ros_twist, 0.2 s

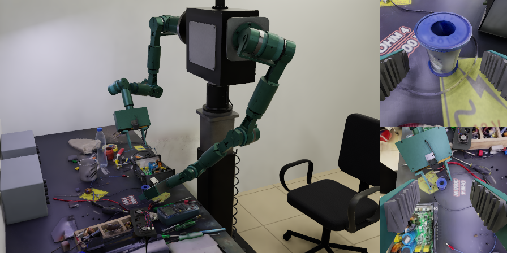R 326 -106 239, 0 57 -82, 100 0 0, 57. L 310 -29 24, 34 -73 -59, -90 -43 1, 80. Base. Camera 774 1422 900, -40 -85 -34, -91 42 0

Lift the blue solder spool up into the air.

right_twist: {linear: {x: 0.000, y: 0.000, z: 0.000}, angular: {x: 0.00, y: 0.00, z: 0.00}}
right_gripper: {position: 0.058}
left_twist: {linear: {x: 0.002, y: -0.006, z: 0.003}, angular: {x: 0.00, y: -0.02, z: -0.02}}
left_gripper: {position: 0.080}
cmd_vel: {linear: {x: 0.000, y: 0.000}, angular: {z: 0.00}}
